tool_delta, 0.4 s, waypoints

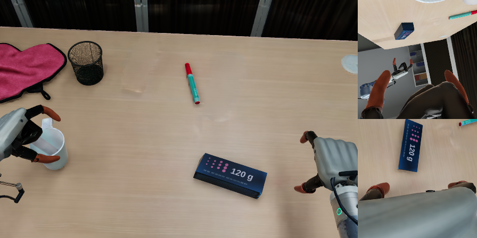R 279 705 335, -43 86 29, 21 -22 95, 92, tips -9 77 137, -13 156 143, -21 86 87, -36 86 75, -51 88 65. L -236 668 374, 91 38 17, -10 -19 98, 75, tips 31 77 129, 47 140 138, 40 78 83, 51 81 67, 66 79 55. Camera 861, 2 84 54, 100 -2 0

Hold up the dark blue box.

R530496540506499508495t500501499i500499500 L487502560503479490489t500502499i500497500
